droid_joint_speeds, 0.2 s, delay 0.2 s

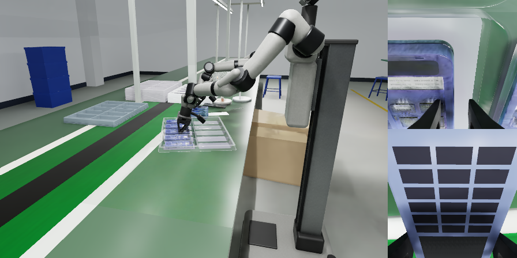R joints -34 36 -21 -71 -111 -63 -23, 553 -309 74, 32 -3 -95, 9 100 0, 54. L joints -34 8 -43 -66 -82 -32 -66, 542 35 22, 25 8 -96, -32 95 0, 20. Camera 130 1278 477, 25 -91 -32, -96 -26 0

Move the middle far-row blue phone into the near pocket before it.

[-0.03, -0.04, 0.00, 0.07, -0.04, -0.02, 0.04, 0.23, 0.00, -0.02, 0.01, 0.01, 0.02, 0.00, -0.04, 1.00]
